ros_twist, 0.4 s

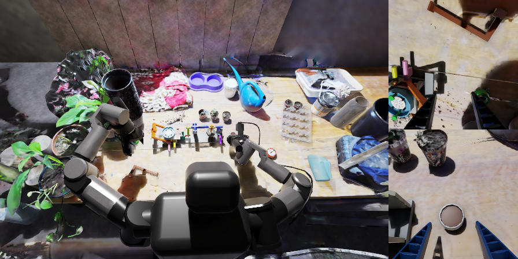R 512 -249 40, 71 0 -71, 1 -100 0, 59. L 410 309 172, -5 -17 -98, -13 98 -16, 45. Camera -89 27 1154, 51 -2 -86, -3 -100 1

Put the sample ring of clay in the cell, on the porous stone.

right_twist: {linear: {x: 0.013, y: 0.003, z: -0.023}, angular: {x: 0.01, y: 0.11, z: 0.26}}
right_gripper: {position: 0.059}
left_twist: {linear: {x: 0.000, y: 0.000, z: 0.000}, angular: {x: 0.00, y: 0.00, z: 0.00}}
left_gripper: {position: 0.044}
